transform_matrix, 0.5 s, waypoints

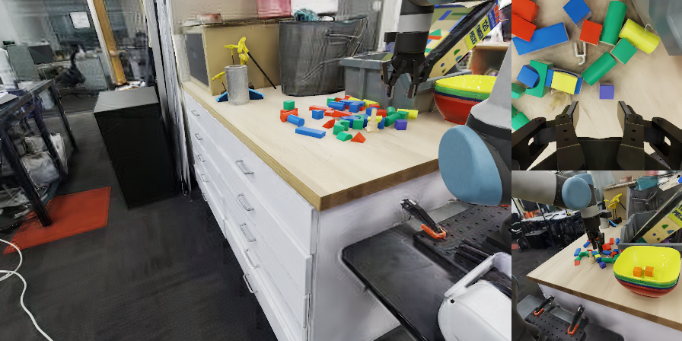R 437 -110 109, -1 0 -100, -50 -87 0, 46. Camera -101 582 303, 81 -34 -47, -42 -91 -6
matrix: 0.866 -0.500 -0.006 0.437 -0.500 -0.866 0.001 -0.110 -0.006 0.002 -1.000 0.109; gripper: 0.046

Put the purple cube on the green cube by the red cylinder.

matrix: 0.864 -0.504 -0.003 0.425 -0.504 -0.864 -0.001 -0.119 -0.002 0.002 -1.000 0.093
